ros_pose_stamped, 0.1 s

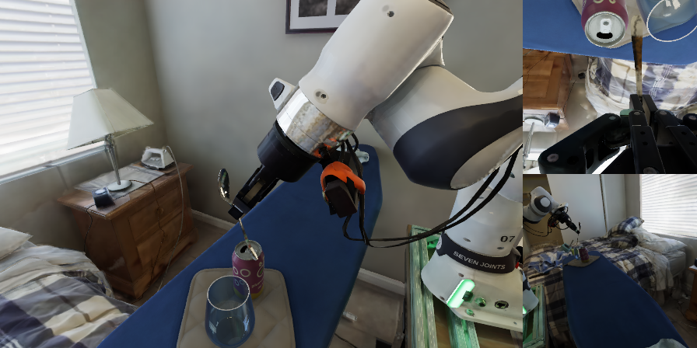R 404 297 218, 58 6 -81, -8 100 2, 7. Camera 207 597 454, 41 -80 -43, -89 -45 -1
pose: {position: {x: 0.4036, y: 0.2968, z: 0.2180}, orientation: {x: -0.035, y: 0.950, z: 0.020, w: 0.308}}
gripper: {position: 0.0068}

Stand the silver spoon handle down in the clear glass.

pose: {position: {x: 0.4174, y: 0.3290, z: 0.2175}, orientation: {x: -0.061, y: 0.944, z: 0.008, w: 0.325}}
gripper: {position: 0.0000}
